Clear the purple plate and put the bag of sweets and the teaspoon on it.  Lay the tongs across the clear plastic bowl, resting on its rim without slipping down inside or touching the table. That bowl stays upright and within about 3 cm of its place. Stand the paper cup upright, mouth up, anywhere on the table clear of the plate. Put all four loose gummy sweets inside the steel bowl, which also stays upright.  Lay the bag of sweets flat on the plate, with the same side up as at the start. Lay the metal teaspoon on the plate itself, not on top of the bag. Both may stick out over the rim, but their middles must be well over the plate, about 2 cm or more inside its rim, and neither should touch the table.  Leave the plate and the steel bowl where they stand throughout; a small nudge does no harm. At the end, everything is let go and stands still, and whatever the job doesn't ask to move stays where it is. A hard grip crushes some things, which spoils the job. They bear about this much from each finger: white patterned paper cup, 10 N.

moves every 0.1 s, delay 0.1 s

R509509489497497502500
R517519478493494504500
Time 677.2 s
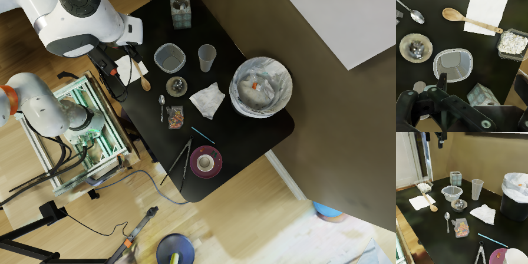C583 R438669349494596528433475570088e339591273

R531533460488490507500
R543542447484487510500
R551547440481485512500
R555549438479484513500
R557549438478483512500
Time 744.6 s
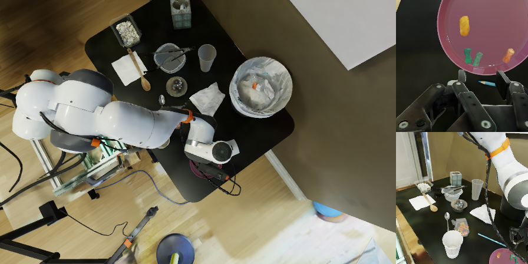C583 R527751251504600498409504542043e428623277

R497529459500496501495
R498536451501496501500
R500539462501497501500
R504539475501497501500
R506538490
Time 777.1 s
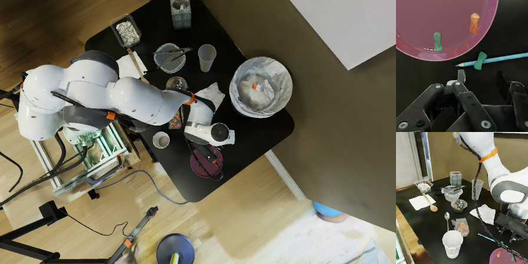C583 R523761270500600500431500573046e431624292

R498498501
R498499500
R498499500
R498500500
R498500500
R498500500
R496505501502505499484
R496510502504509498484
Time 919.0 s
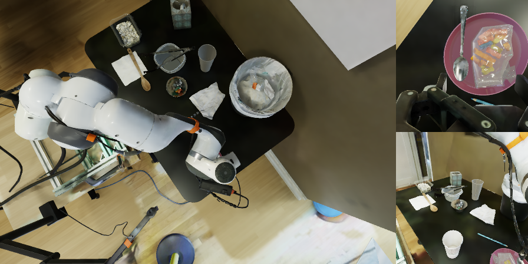C583 R524744236500600501403499525089e428622279

R502503499
R503502498
R503502498
R503502498
R502502499
R502502499
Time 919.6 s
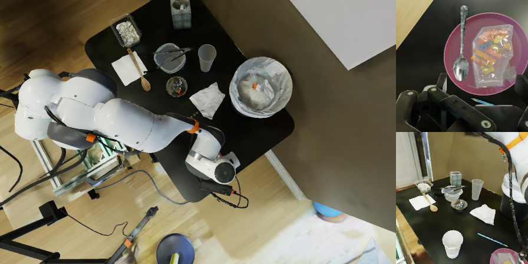C583 R524744236500600500403500525089e428622279

R502502499
R501502499
R501502499
R501501499
hold
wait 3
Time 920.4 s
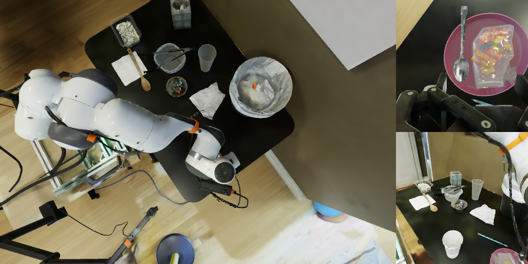C583 R524744235500600500403500525089e429623279

hold
hold
hold
hold
hold
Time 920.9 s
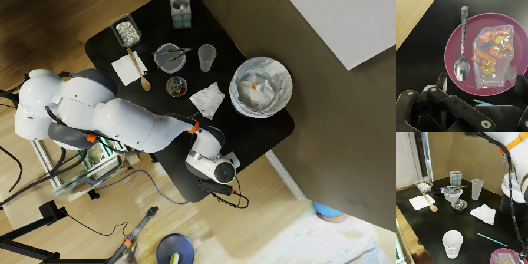C583 R524744235500600500403500525089e429623279

hold
hold
hold
hold
hold
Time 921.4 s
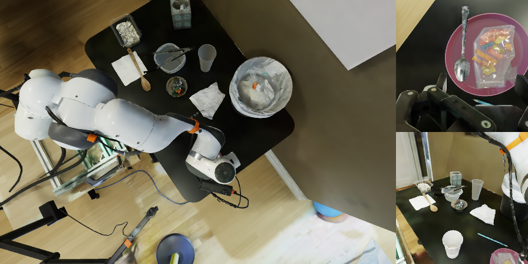C583 R525744235500600500403500525089e429623279

done
